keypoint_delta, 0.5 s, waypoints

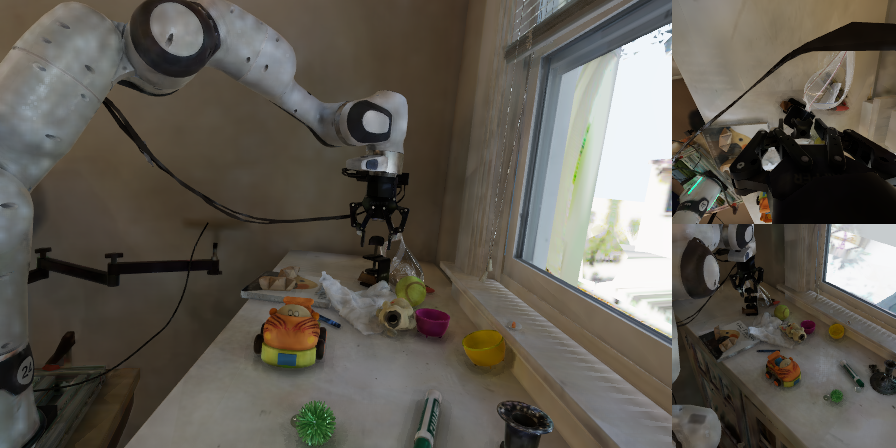R 108 166 888, -1 100 -2, 98 0 -20, 59. Camera 266, 1 14 99, 100 -8 0

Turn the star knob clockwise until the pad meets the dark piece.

R501457497495500477509499527
